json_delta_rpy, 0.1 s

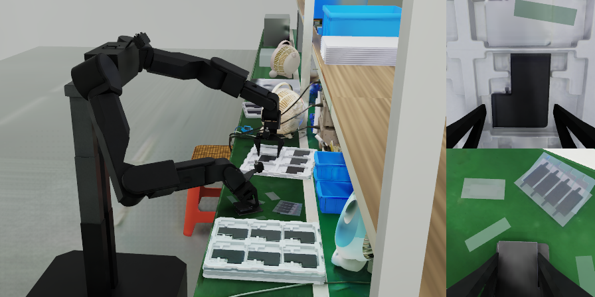R 497 -145 24, 52 29 -80, 48 -88 -1, 43. L 533 319 22, -4 -27 -96, -99 15 0, 78. Camera 579 -1760 805, -11 93 -34, 99 11 0

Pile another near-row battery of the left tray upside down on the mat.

{"right": {"position": {"x": -0.1, "y": 0.1, "z": -0.4}, "grip": 0.29}, "left": {"position": {"x": 0.0, "y": 0.0, "z": -0.3}}}
